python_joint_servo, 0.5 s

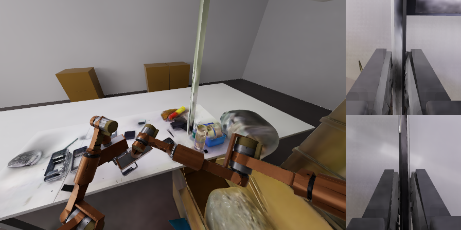R joints 14 102 34 -53 30 72 29, 738 221 93, 39 35 -85, 67 -74 0, 4. L joints 1 95 -88 -89 1 137 -64, 722 309 88, 0 1 -100, 67 -74 -1, 4. Base. Camera 368 0 648, 82 0 -57, 0 -100 0
right.servo_j([0.238, 1.786, 0.589, -0.930, 0.516, 1.251, 0.509])
right.gripper.move(0.004)
left.servo_j([0.022, 1.664, -1.531, -1.559, 0.023, 2.387, -1.126])
left.gripper.move(0.004)
base.move(0.000, 0.000, 0.000)

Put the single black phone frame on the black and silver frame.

right.servo_j([0.238, 1.786, 0.589, -0.929, 0.516, 1.251, 0.511])
right.gripper.move(0.022)
left.servo_j([0.023, 1.663, -1.530, -1.559, 0.021, 2.384, -1.128])
left.gripper.move(0.000)
